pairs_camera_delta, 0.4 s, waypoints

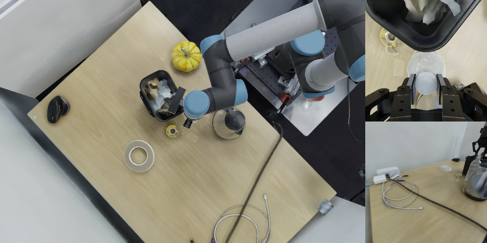R 40 -33 1286, 0 7 100, 42 -91 7, 25. Camera 1476, 0 -7 -100

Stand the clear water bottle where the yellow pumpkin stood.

position x=+3 y=+5 z=-27 rotation rx=+0.1 ry=-0.4 rz=-6.8 grip=-24
